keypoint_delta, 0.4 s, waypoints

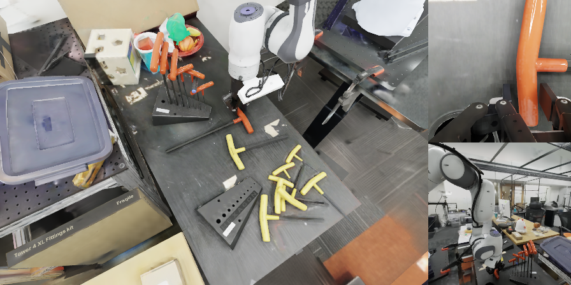R 92 687 475, 3 99 -12, -88 -3 -47, 34. Camera 706, 0 89 45, 100 0 0

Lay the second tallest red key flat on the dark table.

R486360488514497501502501505
